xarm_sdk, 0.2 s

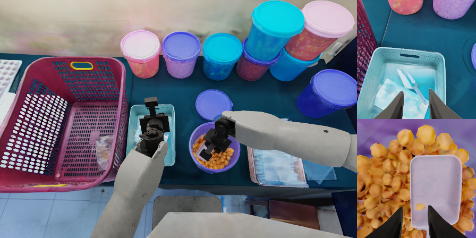R 372 -87 113, -21 9 -97, 62 78 -6, 28. L 472 160 247, 74 11 -67, 14 -99 0, 29. Base. Head 0 66. Camera 166 61 896, 41 1 -91, 1 -100 0
right.set_servo_cartesian([371.5, -86.6, 113.1, -176.5, -12.8, 141.0])
right.set_gripper_position(269)
left.set_servo_cartesian([471.5, 160.2, 247.4, -179.9, -48.1, 8.2])
left.set_gripper_position(273)
base.move(0.0, 0.0, 0.0)
head.move(0.0, 66.2)

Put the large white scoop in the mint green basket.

right.set_servo_cartesian([371.2, -85.5, 108.0, -176.5, -12.8, 141.0])
right.set_gripper_position(264)
left.set_servo_cartesian([471.6, 160.2, 247.5, -179.8, -48.0, 8.1])
left.set_gripper_position(280)
head.move(0.0, 66.3)
